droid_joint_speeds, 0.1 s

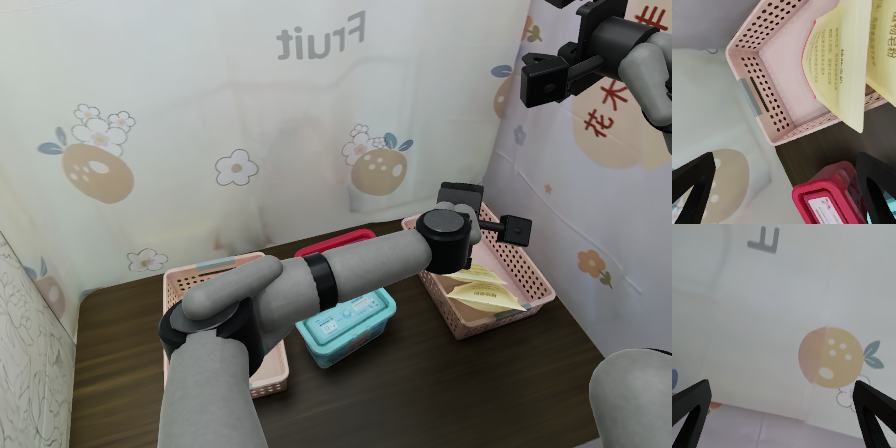R joints -15 50 42 -137 -17 -6 -63, 495 -272 588, 95 27 -13, 6 25 97, 89. L joints -68 2 -71 -95 -10 46 -43, 464 -229 249, 42 -43 -80, -71 40 -58, 89. Camera 32 109 831, 64 -18 -75, -27 -96 0

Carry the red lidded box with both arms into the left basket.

[0.00, 0.00, 0.00, 0.00, 0.00, 0.00, 0.00, 0.00, -0.02, 0.30, -0.04, 0.31, -0.29, -0.87, 0.23, 0.00]
